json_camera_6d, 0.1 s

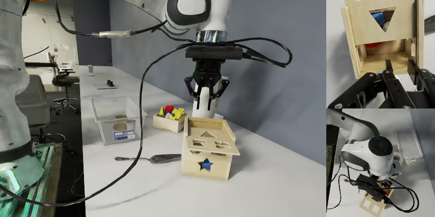R 131 -9 543, -4 96 29, -97 -11 21, 30. Camera 351, 4 -95 -31
{"arm": {"position": [0.131, -0.009, 0.543], "rotation": [-0.234, 0.270, -0.934, -0.971, -0.105, 0.213], "gripper": 0.030}}

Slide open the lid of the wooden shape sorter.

{"arm": {"position": [0.142, 0.000, 0.545], "rotation": [-0.175, 0.294, -0.940, -0.984, -0.094, 0.154], "gripper": 0.030}}
